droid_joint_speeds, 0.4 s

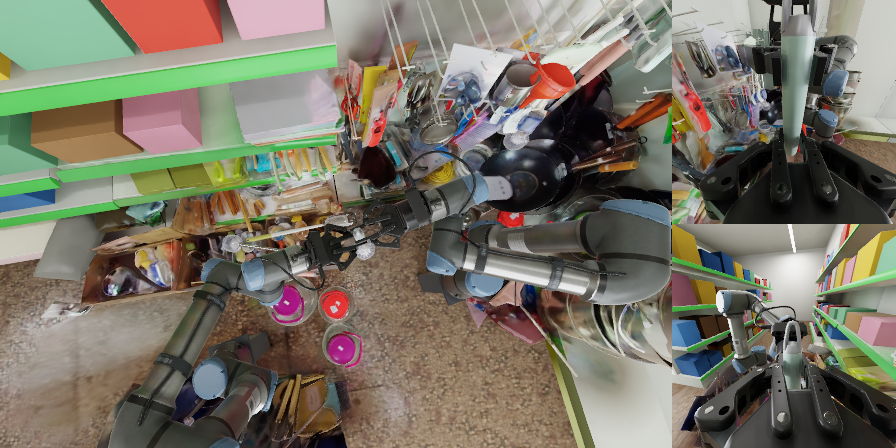R joints -34 -71 -126 7 125 -7, 241 -79 929, -3 99 -15, 100 4 1, 27. L joints -124 -88 -120 3 39 20, 242 -96 833, 3 -96 -28, -100 -3 0, 23. Camera 144 12 1637, 20 -7 -98, -32 -95 0

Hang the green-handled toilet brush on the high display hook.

[0.00, 0.00, 0.00, 0.00, 0.00, 0.00, 1.00, 0.00, 0.00, 0.00, 0.00, 0.00, 0.00, 0.40]
